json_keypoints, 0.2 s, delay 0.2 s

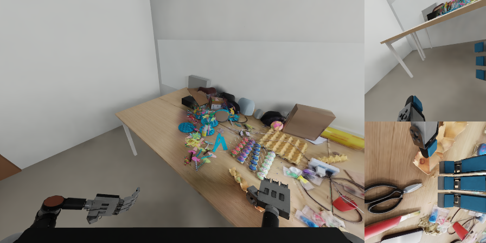R 367 -403 63, -15 -20 -97, -33 93 -14, 14, tips -99 -68 134, -90 -97 126, -61 -107 116, -35 -122 113. L 457 432 -93, 88 28 -37, 28 -96 -5, 144, tips -104 36 147, -157 205 127, -127 221 126, -95 235 127. Base. Camera 123 1 729, 81 0 -58, 0 -100 0
{"right": {"points": [385.6, -379.2, 179.2, 373.0, -418.5, 65.3, 361.8, -387.2, 60.7], "thumb": [-98.8, -68.0, 134.3], "index": [-89.9, -97.3, 126.4], "middle": [-60.7, -106.6, 116.5], "ring": [-35.4, -122.0, 112.8]}, "left": {"points": [350.8, 399.3, -47.5, 479.9, 353.6, -96.7, 434.1, 511.4, -88.3], "thumb": [-104.0, 35.6, 147.1], "index": [-157.0, 204.7, 127.0], "middle": [-126.6, 221.2, 126.2], "ring": [-94.5, 234.6, 126.7]}, "base": [0.0, 0.0, 0.000]}

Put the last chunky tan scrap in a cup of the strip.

{"right": {"points": [386.6, -379.9, 174.2, 374.1, -418.8, 60.2, 363.0, -388.0, 55.7], "thumb": [-98.4, -68.4, 133.9], "index": [-90.3, -97.9, 126.8], "middle": [-60.9, -107.0, 116.9], "ring": [-35.4, -122.0, 112.9]}, "left": {"points": [350.9, 399.3, -47.5, 479.9, 353.7, -96.7, 434.1, 511.5, -88.3], "thumb": [-104.5, 35.6, 147.1]}, "base": [0.0, 0.0, -0.001]}
